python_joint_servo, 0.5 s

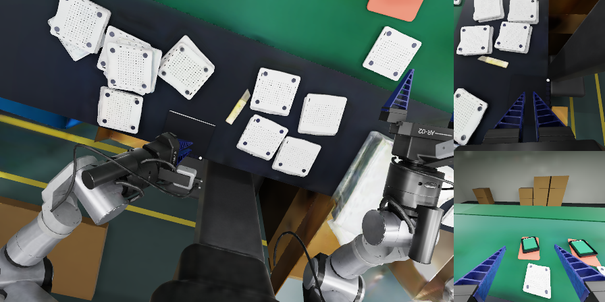R joints -11 -10 -3 -115 -18 43 -96, 538 -216 231, 95 15 -27, 16 -99 0, 103. L joints 16 51 -13 -127 67 64 153, 180 163 59, 7 -59 -81, -100 -9 -2, 19. Camera 544 185 767, -43 -15 -89, 32 -95 0
right.servo_j([-0.184, -0.177, -0.046, -2.008, -0.306, 0.759, -1.679])
right.gripper.move(0.103)
left.servo_j([0.274, 0.887, -0.225, -2.224, 1.170, 1.110, 2.662])
left.gripper.move(0.019)

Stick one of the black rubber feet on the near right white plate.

left.servo_j([0.239, 0.956, -0.385, -2.225, 1.125, 1.040, 2.658])
left.gripper.move(0.018)
